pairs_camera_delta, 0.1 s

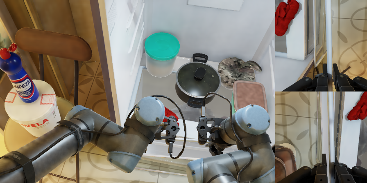R 250 181 965, -13 37 92, 10 -92 38, 11. L 18 164 977, -4 38 92, -11 92 -38, 11. Camera 1372, 0 -55 -84

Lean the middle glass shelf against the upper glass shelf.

R: position x=-4 y=+35 z=+68 rotation rx=-4.3 ry=-0.1 rz=+1.9 grip=-11 | L: position x=-3 y=+28 z=+70 rotation rx=-4.2 ry=+0.1 rz=+1.7 grip=-10
